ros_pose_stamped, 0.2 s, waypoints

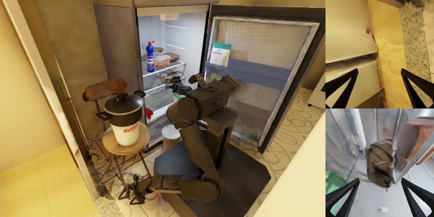R 522 -240 593, 91 -41 -2, 4 2 100, 99. L 40 558 298, 32 80 -50, -19 -47 -86, 99. Camera -443 701 1224, 63 -53 -56, -64 -77 0
right_pose: {position: {x: 0.5220, y: -0.2398, z: 0.5933}, orientation: {x: 0.595, y: 0.398, z: 0.370, w: 0.593}}
right_gripper: {position: 0.0988}
left_pose: {position: {x: 0.0397, y: 0.5584, z: 0.2982}, orientation: {x: -0.851, y: 0.165, z: -0.096, w: 0.489}}
left_gripper: {position: 0.0990}

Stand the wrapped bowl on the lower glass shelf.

right_pose: {position: {x: 0.5384, y: -0.2438, z: 0.6185}, orientation: {x: 0.597, y: 0.392, z: 0.377, w: 0.590}}
right_gripper: {position: 0.1000}
left_gripper: {position: 0.0997}
